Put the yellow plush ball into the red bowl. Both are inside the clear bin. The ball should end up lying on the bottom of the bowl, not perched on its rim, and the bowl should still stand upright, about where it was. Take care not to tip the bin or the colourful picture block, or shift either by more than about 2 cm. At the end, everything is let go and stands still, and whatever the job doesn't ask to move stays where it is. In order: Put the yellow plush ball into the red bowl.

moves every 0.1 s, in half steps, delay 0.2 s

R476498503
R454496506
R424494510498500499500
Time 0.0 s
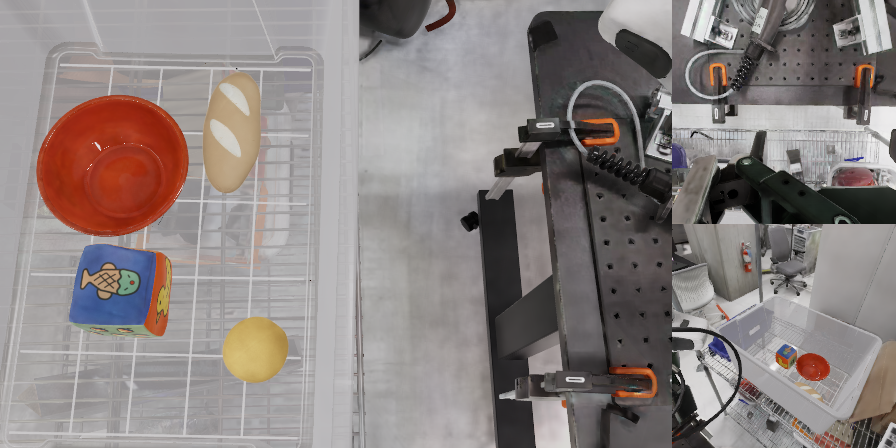C573 R560619289518598503505502400088e659509297

R402492514498500496500
R398492519497500493500
R393494520497500493500
R389496522496498492500
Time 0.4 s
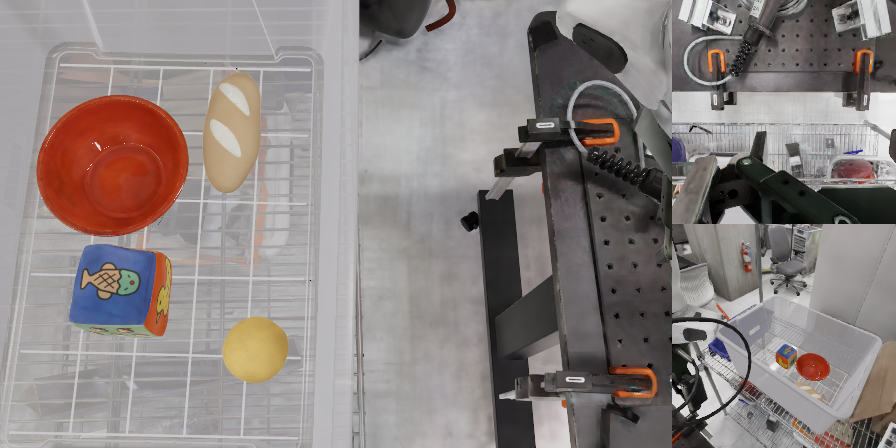C573 R552618289518598502504501400088e652508297

R387494520496498492500
R411494518499496492500
R412494516497496490500
R411492515497496490500
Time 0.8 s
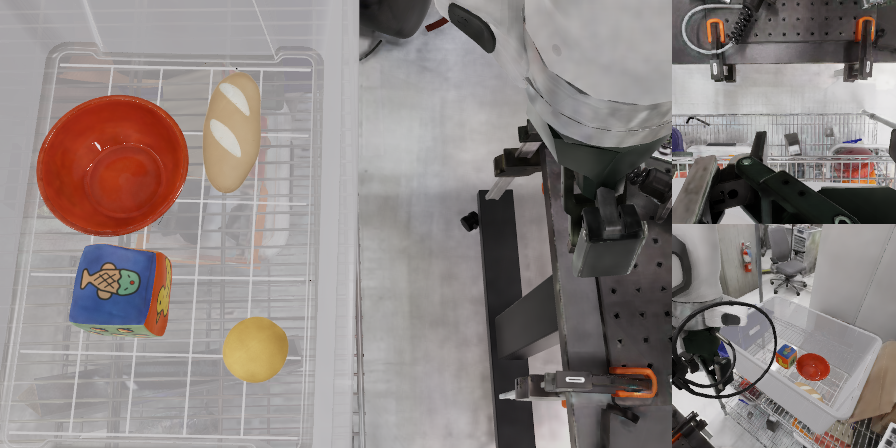C573 R538618291519598500503499400088e637507297

R401490515497496490500
R419490514497498490500
R416494514495498489500
R410498512495498489500
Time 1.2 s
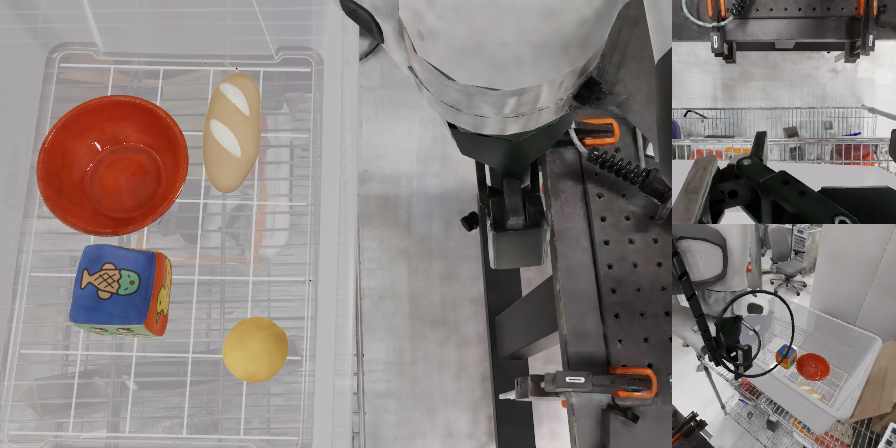C573 R526617292521598499503498400088e625508297

R400498510494498491500
R418498508494498491500
R415502506493498490500
R412506503493498490500
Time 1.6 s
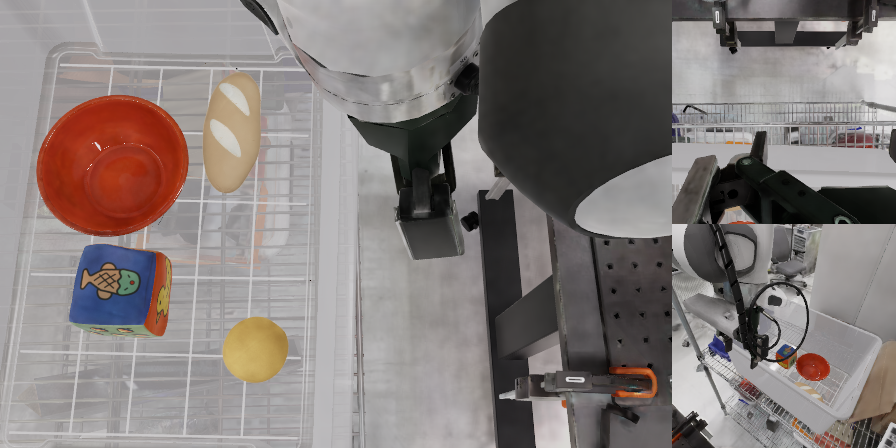C573 R515618293523597498503498400088e613512297

R400508503490498490500
R418508501491498491500
R418518501491498491500
R417526500491498491500
